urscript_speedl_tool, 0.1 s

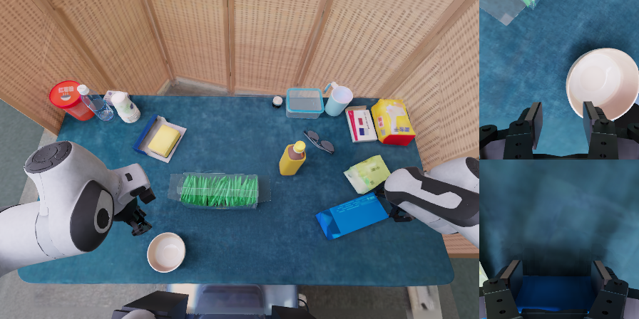R 490 816 154, -13 99 -6, 38 0 -92, 56. L -254 664 86, 11 98 -17, 56 -20 -80, 34. Camera 841, 1 93 37, 100 -1 0

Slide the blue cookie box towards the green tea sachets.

speedl(in_tool([-0.126, 0.019, 0.018, 0.05, -0.03, 0.20]), a=5) # right
rq_move(86) # right
speedl(in_tool([0.000, 0.000, 0.000, 0.00, 0.00, 0.00]), a=5) # left
rq_move(154) # left
